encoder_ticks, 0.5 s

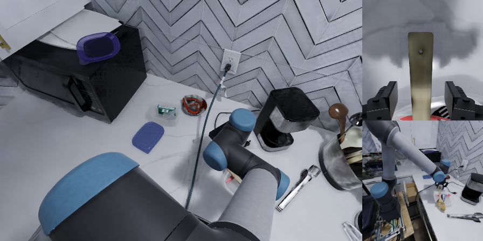R joints -196 -72 113 -131 -90 -74, 544 -13 73, -1 0 -100, 85 -52 0, 45. Camera 157 12 827, 53 24 -81, 41 -91 0
-177,1230,3333,558,1023,1205,45

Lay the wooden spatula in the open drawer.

-177,1249,3342,531,1023,1205,45
